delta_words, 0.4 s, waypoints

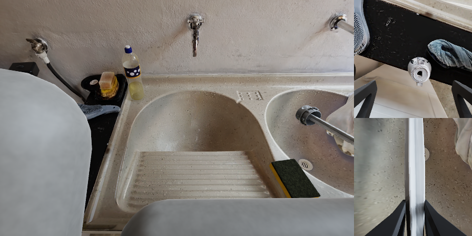R 549 431 277, -7 91 40, 99 2 12, 21. L -363 302 300, 33 94 11, 31 1 -95, 89. Base. Camera 479, -1 72 69, 100 1 0

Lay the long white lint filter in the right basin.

R right 13 down 90 near 5 tipaway 1 tipright 1 close 21 L right 0 B500500500
